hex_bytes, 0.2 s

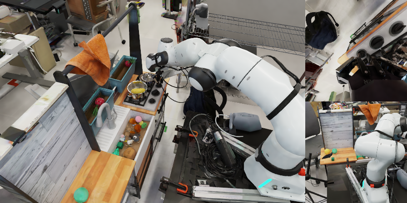R 49 872 1020, -8 99 12, -85 0 -53, 30. Camera 926, 0 72 69, 100 0 0

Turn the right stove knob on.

7F980383D800800800A90
